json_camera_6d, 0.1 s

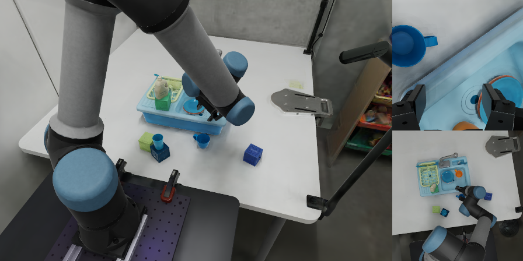R 35 -70 984, -28 44 86, -66 -74 16, 52. Camera 792, 0 -71 -71
{"arm": {"position": [0.035, -0.070, 0.984], "rotation": [-0.699, 0.519, -0.491, -0.658, -0.736, 0.160], "gripper": 0.052}}

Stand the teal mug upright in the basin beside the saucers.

{"arm": {"position": [0.045, -0.027, 0.967], "rotation": [-0.637, 0.555, -0.535, -0.760, -0.567, 0.318], "gripper": 0.052}}
